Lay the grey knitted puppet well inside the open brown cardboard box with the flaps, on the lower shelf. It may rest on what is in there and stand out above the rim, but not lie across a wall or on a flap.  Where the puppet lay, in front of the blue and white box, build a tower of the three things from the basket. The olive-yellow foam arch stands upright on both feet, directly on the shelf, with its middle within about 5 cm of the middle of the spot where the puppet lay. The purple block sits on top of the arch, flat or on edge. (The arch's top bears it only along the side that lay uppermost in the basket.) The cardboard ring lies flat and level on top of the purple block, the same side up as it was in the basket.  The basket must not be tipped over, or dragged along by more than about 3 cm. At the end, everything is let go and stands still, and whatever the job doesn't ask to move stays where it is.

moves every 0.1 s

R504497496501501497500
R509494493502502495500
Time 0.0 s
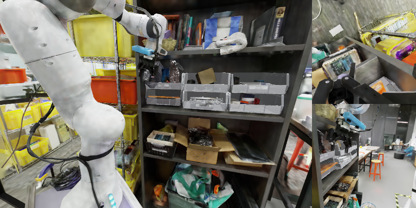C515 R481519448471596506427474564088e440457340

R519487484503503489500
R528480475505505483500
R527480474505505483500
R528478470506506482500
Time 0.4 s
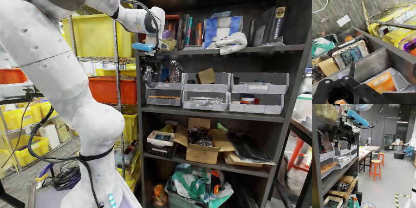C515 R487514444483598510426481564088e437457335

R530478468506507480500
R530481469506507481500
R535477468506508480500
R540473467507509478500
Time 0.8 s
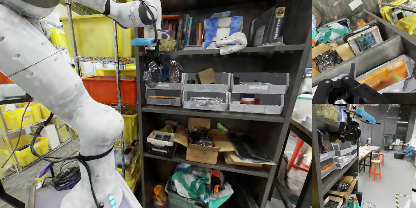C515 R496507437501599516427490567088e429460328

R547466468508511477500
R551461470508511478500
R554456476508512480500
R557453482508512482500
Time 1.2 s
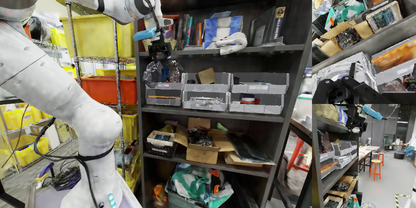C515 R510496430523595523433499574088e423463323

R561449488508513484500
R563444494508513486500
R565441497508513487500
R567440500507513487500
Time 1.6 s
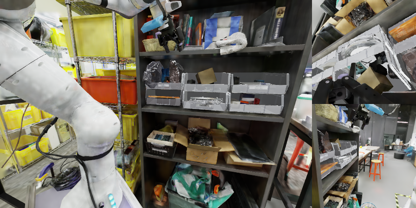C515 R527481427539588528441500581088e423462326

R569440503507513488500
R570441505507513488500
R565450510506512489500
R559459515505511490500
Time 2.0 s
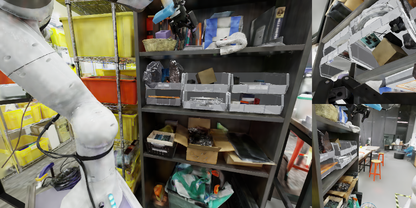C515 R544466427552580529451500587088e428459333

R552467518504510491500
R547475525503510492500
R545479530503511492500
R542483533503510492500
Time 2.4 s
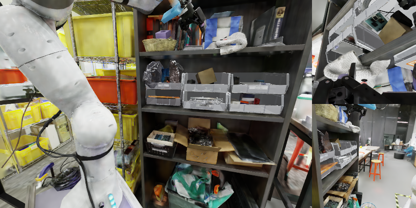C515 R556460434560575528458500591088e435457339

R534487527502508493500
R531489524502507494500
R527489520502507495500
R524489519501507495500
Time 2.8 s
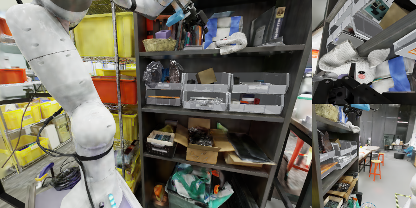C515 R563459441565572525464500593088e441456345

R522490517501506495500
R520490515501505496500
R518491512501504496500
R516491510501504496500
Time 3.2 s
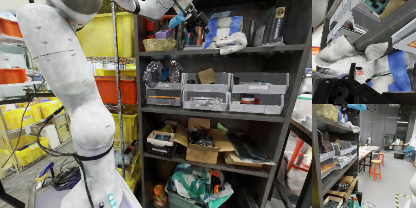C515 R567458445567570523467500594088e445456349

R515491509501503496500
R514492509501503497500
R514492509501503497500
R513493507501503497500
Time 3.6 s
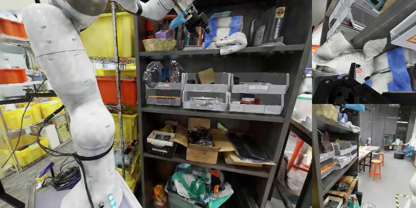C515 R569458447569569523469500595088e447456350

R511493505501503497500
R509493503500502498500
R507493501
R507493501
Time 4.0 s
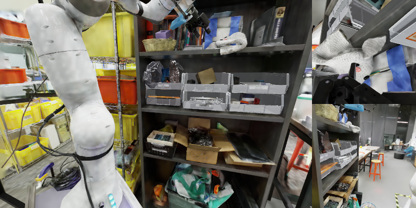C515 R570458448569568523469500595088e448456351

R506494500
R505495500
R504497500
R502499500
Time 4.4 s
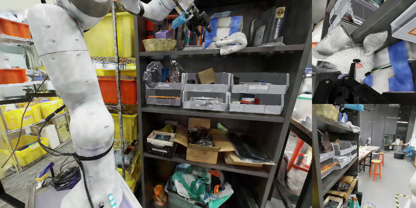C515 R571456448571567522470500595088e449457352

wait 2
R498501499
R498501499
R498501499
R498501498
R498500498
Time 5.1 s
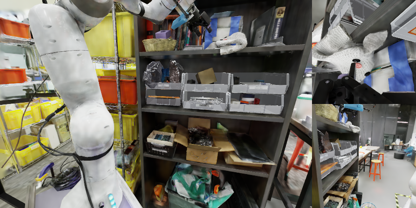C515 R571456448570568522470500596088e449457352

R499500499
hold
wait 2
R500501499501502500500
R501503499501504501500
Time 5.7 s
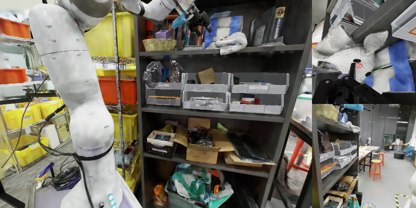C515 R571456448571568521471500596088e450457353

R504507498502509504488
R507510498502513506488
R512512499503517508479
R516513501504520509489
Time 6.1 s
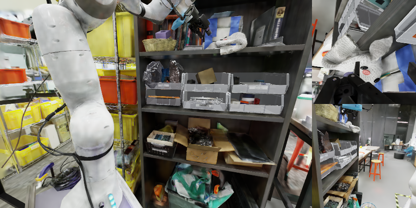C515 R571459446569572512485497599072e452457354

R520514503505521509480
R521515504505520509489
R523517505504516507487
R523519506504511506495
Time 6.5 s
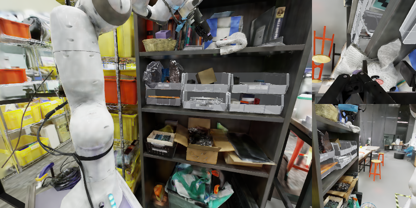C515 R576464445564577501506493600054e460459359

R524520507503506503500
R523522507502503502500
R518518506
R515514506
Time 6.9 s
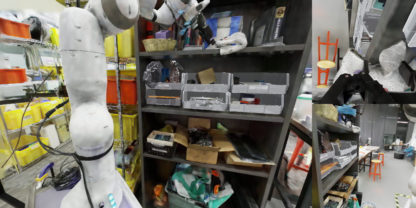C515 R581469445562578500511492599053e464460362

R513511505
R510508504
R508506504
R507504504
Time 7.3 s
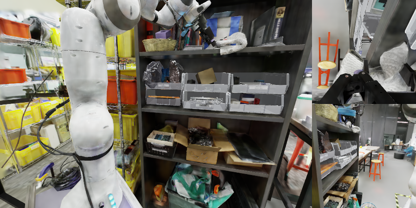C515 R582471445562579499512492599053e465460362

R507504504500498499460
R507503504500498499460
R506503504500498499460
R505504501500499500460
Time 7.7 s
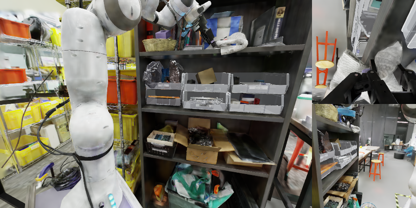C515 R583471447563578501510491599028e465460362

R503504499499499500468
R502503497499500500477
R501503497499500501483
R501503497499500501484
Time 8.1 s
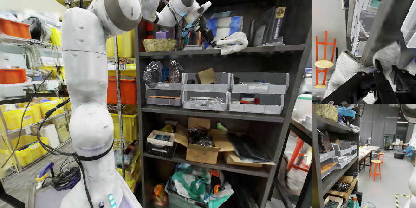C515 R583471447563578501510491599017e465460363

R501503497499500501484
R501503497
R501503497
R501503497
R501503497
R501503497
R501503498
R501503498
R501503498
R500498496
R500493494
R498481490
R497468488
R494468494
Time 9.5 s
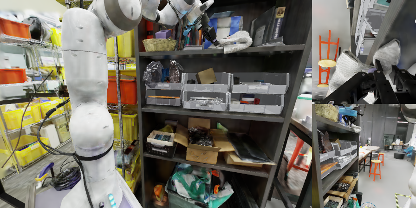C515 R585469442562578498511493599017e466460362

R492473502
R491482507
R492488509
R492490510
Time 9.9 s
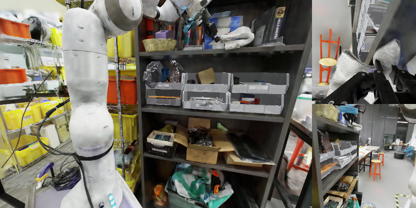C515 R585465441563578498511493599016e466461363

R492491509
R492493508
R495496505
R498499502
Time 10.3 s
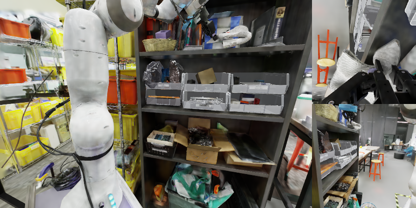C515 R583463444562578500510492599016e467461363

hold
R501502499
hold
hold
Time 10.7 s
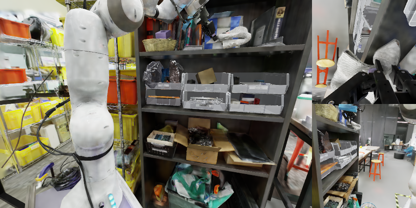C515 R583463444562578500510492599016e467461363

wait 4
R497499491500499499490
R495499484499497498490
R490497470498495497490
R486496459497493496490
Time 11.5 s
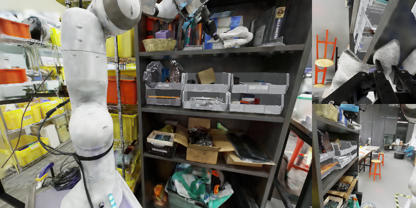C515 R583462440562578501507493599016e464460361

R482497451497492496490
R480499446497492495490
R478502445497491495490
R478505444497491495490
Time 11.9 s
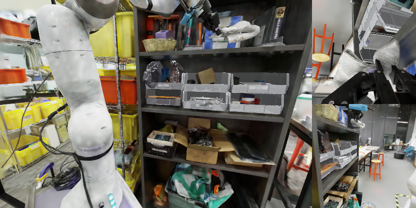C515 R579460427564577504498496600016e453457353

R481507457498493496490
R482513459497492496490
R483519460497490496490
R485521463497490496490
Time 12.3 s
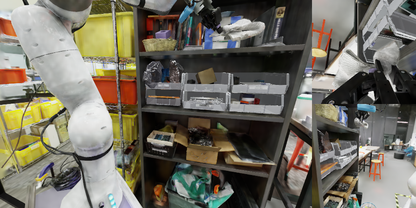C515 R575461415565576507490500599016e442456345

R486530464497489496490
R485537468497487496490
R486539474498487496490
R487545480498487496490
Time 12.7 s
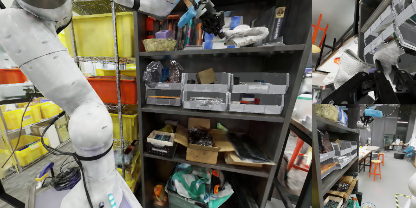C515 R573469406566574511479504598016e433458339

R488549485498486497490
R488553488497486497490
R489543492498489497490
R490543492499489497490
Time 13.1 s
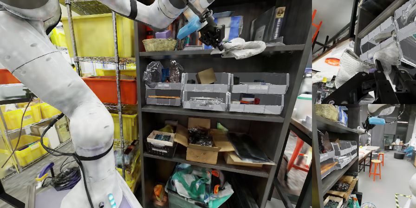C515 R572482402566574515468509594015e429459333

R490543493499488497490
R490548492498486497490
R490540493499488498490
R490542494499488498490
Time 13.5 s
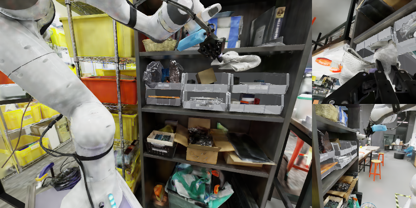C515 R571495400564574519458513590014e427460330

R489542494499487497490
R489547494499486497490
R490540495500489498490
R489541495499488498490
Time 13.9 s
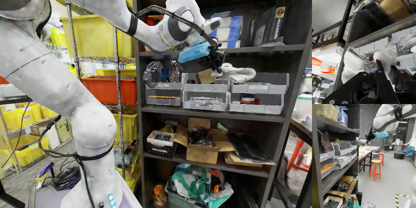C515 R571505397563574523450516585014e427461326

R489542496499487497490
R489546496499486497490
R489539497500489498490
R489540497499488498490
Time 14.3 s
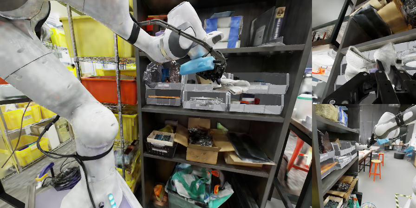C515 R570519394561575528440520578013e429461323

R489541497499487497490
R489546497499486497490
R490539498500488497490
R490541499499488498490
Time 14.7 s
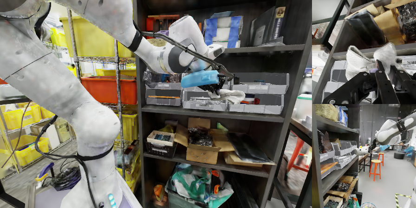C515 R569531392558575532432523570012e432461319

R491542499498488497490
R492547499498487497490
R493540500499489497490
R493542500498488498490
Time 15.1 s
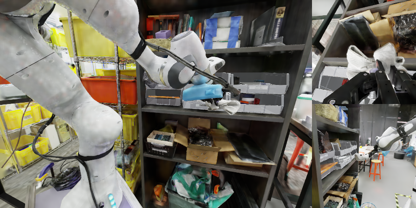C515 R568542389555575536425525561012e437462317

R493543500498487497490
R493547500498486497490
R493539501498489497490
R492540501498488497490
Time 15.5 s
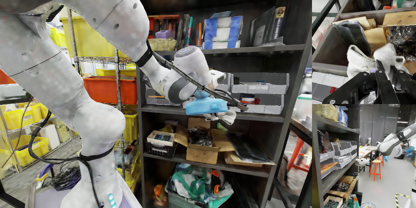C515 R567555387552576539419528552012e444462314

R492542501498488497490
R491545501498487497490
R491539502498488497490
R491534503498489497490
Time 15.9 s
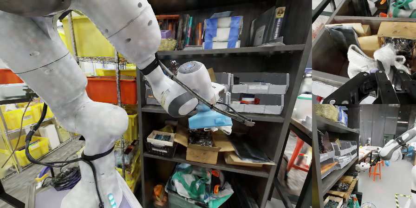C515 R567567384548577542415531542012e453463311

R492528504499490497490
R492525505499491497490
R491521506500492498490
R491518507500494498490
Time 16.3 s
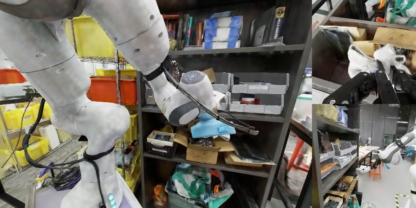C515 R567574383546578543412532535012e459464310

R492514507501495498490
R492512507501495498490
R492511507501495498490
R492511508501495498490
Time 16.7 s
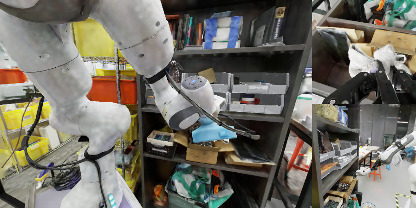C515 R566578382545578544411533532012e462465309

R492510508501495498490
R493507509501496498490
R493504509502497498490
R494501509502498498490
